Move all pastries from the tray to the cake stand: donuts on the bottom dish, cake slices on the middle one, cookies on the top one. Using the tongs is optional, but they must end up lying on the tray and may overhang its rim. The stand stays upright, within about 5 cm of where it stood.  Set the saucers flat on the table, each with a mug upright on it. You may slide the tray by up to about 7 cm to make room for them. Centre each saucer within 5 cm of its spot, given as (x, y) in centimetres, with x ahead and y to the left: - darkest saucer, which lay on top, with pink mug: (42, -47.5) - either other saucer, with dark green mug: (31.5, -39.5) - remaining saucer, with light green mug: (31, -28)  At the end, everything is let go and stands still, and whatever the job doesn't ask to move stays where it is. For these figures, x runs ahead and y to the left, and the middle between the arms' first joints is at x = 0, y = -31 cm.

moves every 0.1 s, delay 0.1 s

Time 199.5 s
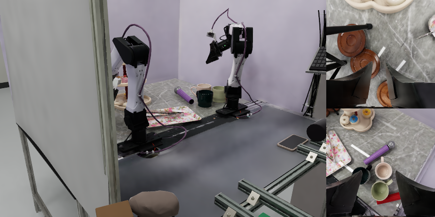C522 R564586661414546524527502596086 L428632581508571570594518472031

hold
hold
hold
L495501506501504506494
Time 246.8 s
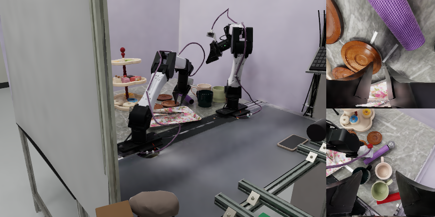C522 R564586661414546524527502596087 L522643636497593536591517463027

hold
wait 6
R510511500495507494494 L500489500
R521522500491515489494 L500477499
R536536500485525481483 L493465497505500498500
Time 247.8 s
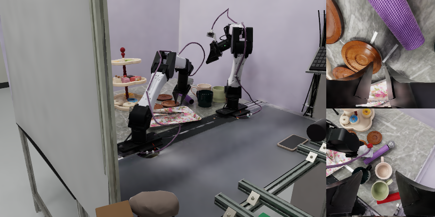C522 R564586661415546524528502596086 L522643636497593536591517463027

R547547499482532476488 L488456496511500495500
R553550499481536473480 L472456482514501493509
R555552500481538472488 L461454478518502490509
R555551500482537472480 L453456472520503488514
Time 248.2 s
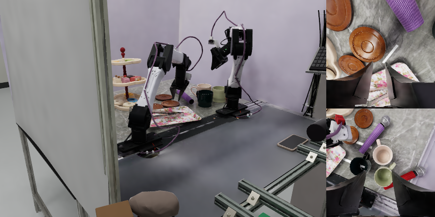C522 R575599659434567533553510584063 L516633628499592540592517464032

R555548501483537473488 L451460468521505487508
R549542502486532476484 L453464464520507487512
R543537504488528479491 L456467461518509486507
R534529505491522483490 L459466462519511486512
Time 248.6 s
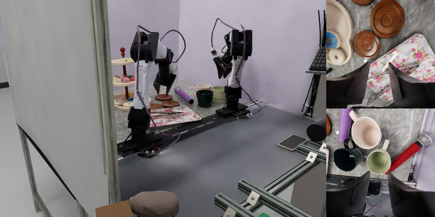C522 R587612658462586534577509563043 L496620612507584554594514467047

R527523505494518486500 L460466463519512486508
R519514504497513490500 L462465462520514486513
R513508504500509493500 L464464461520516486508
R510505503500506495500 L465467458519517486512
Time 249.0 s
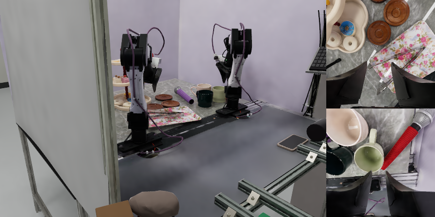C522 R593618658476592532586505551036 L478609597517570569594509468061

R507504503500504496500 L468470453518519486507
R506504502500503497500 L470475448515520486512
R506504502500503497500 L472478446514520486508
R505504502500502497500 L473479451513517486511
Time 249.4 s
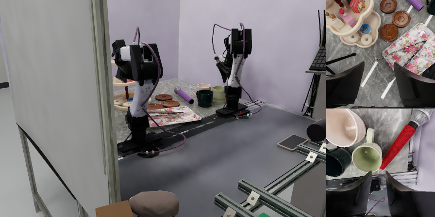C522 R594618658478592533587504548036 L459597582524552582594509467074

R503503501 L474474457514515486506
R502501501 L480472471514513488507
L487476481512511489500
L497483491511509489500
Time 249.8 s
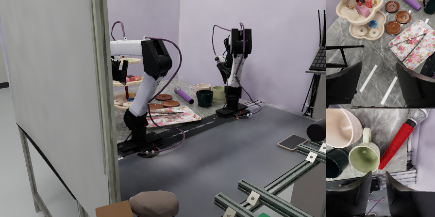C522 R595619659481592533588502547036 L443592568528544585594506466084

L500483496510507490500
L502485500509505491500
L503487503508504492500
L505490505506503492500
